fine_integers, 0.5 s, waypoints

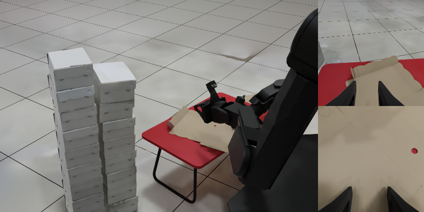R 390 -136 14, 38 61 -69, 85 -52 1, 41. L 472 5 145, 94 -21 -27, -21 -98 4, 26. Camera -272 1057 871, 58 -65 -49, -75 -66 -1
38954,-13582,1446,-22518,-12717,-9681,4091,47224,519,14506,23807,-2150,17896,2567

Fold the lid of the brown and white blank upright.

38542,-13288,1055,-22592,-12620,-9474,4044,53627,427,12134,26260,16,13560,3950
